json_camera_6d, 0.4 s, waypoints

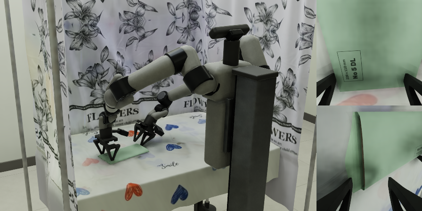R -94 175 1993, -49 86 -12, -61 -44 -66, 49. L -232 226 1868, 2 96 26, 59 20 -78, 90. Camera 824, 0 -95 -32
{"right": {"position": [-0.094, 0.175, 1.993], "rotation": [0.623, 0.254, -0.740, -0.609, -0.436, -0.663], "gripper": 0.049}, "left": {"position": [-0.232, 0.226, 1.868], "rotation": [0.808, -0.173, 0.563, 0.589, 0.199, -0.783], "gripper": 0.090}}

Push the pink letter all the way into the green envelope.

{"right": {"position": [-0.094, 0.175, 1.993], "rotation": [0.622, 0.252, -0.741, -0.613, -0.432, -0.661], "gripper": 0.050}, "left": {"position": [-0.226, 0.232, 1.869], "rotation": [0.815, -0.177, 0.552, 0.578, 0.186, -0.794], "gripper": 0.089}}
